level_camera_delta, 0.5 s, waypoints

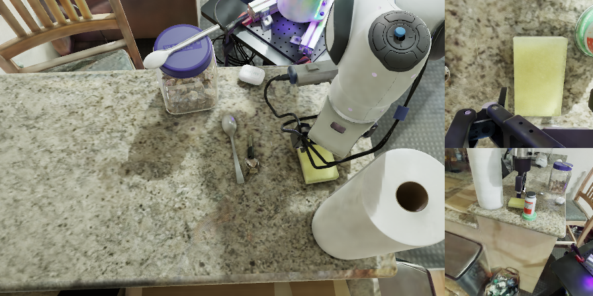R 204 662 262, 1 100 2, 99 -2 14, 86. Camera 733, 0 93 36, 100 0 0

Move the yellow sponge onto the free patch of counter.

R498558492498498501500
